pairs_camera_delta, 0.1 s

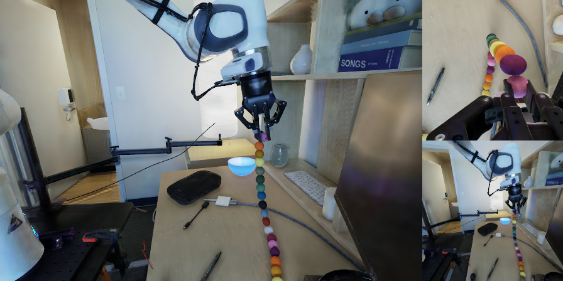R 141 -11 547, 21 93 31, 98 -20 -8, 18. Camera 456, -3 -96 -28

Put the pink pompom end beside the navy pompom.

position x=-46 y=+24 z=+2 rotation rx=+0.6 ry=+0.6 rz=+1.7 grip=-18
